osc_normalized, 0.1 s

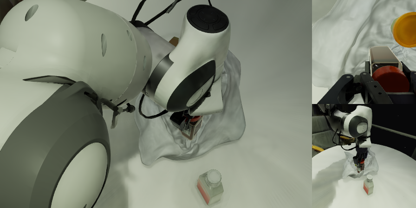R 630 8 67, -1 0 -100, 99 -12 -1, 43. Camera 217 -146 907, 42 25 -87, 51 -86 0

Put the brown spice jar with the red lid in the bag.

[-0.006, -0.003, 0.003, -0.007, 0.013, 0.009, -0.41]
